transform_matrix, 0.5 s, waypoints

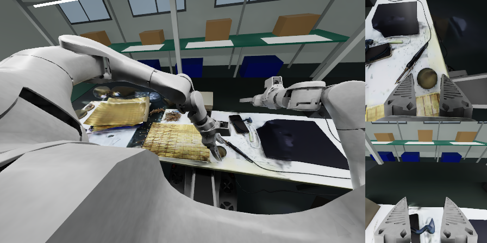R 459 -275 132, 76 1 -65, 2 -100 0, 119. L 142 -79 38, -8 -46 -88, -99 17 0, 93. Base. Head 11 49. Camera -122 37 569, 64 17 -75, 16 -98 -9
right matrix: 0.646 0.022 0.763 0.459 0.016 -1.000 0.015 -0.275 0.763 0.003 -0.646 0.132; gripper: 0.119
left matrix: -0.154 -0.985 -0.078 0.142 -0.870 0.172 -0.462 -0.079 0.469 -0.003 -0.883 0.038; gripper: 0.093
base: 0.000 0.000 0.000
head: 0.189 0.862

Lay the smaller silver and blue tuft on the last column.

right matrix: 0.647 0.022 0.762 0.460 0.012 -1.000 0.019 -0.275 0.763 -0.003 -0.647 0.133
left matrix: -0.152 -0.986 -0.075 0.172 -0.873 0.169 -0.458 -0.013 0.464 -0.004 -0.886 0.068; gripper: 0.081
base: 0.000 0.000 -0.001
head: 0.189 0.860
